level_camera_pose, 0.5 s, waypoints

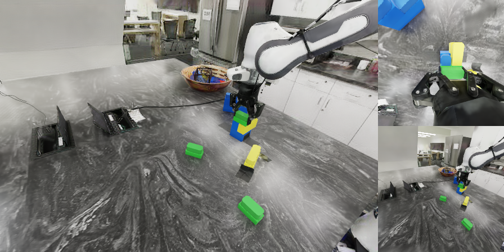R 234 396 618, 1 100 -1, 65 -1 -76, 63. Camera 488, 2 58 82, 100 -4 0
R558599405501600499565499424063

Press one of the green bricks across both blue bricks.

R558600405500600500565501424023
